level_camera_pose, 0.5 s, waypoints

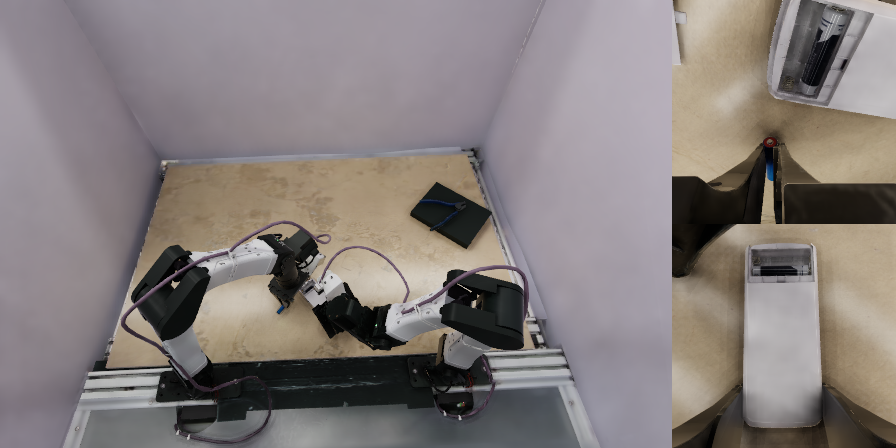R -30 926 346, -54 60 60, 74 0 67, 54. L -152 922 373, 4 100 6, 82 0 -58, 9. Camera 945, -1 83 56, 100 2 0
R492732337446560560574500567054 L462731343504600506582500442009

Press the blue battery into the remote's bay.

R494733335447563557573499568014 L470719357522595522573499431000
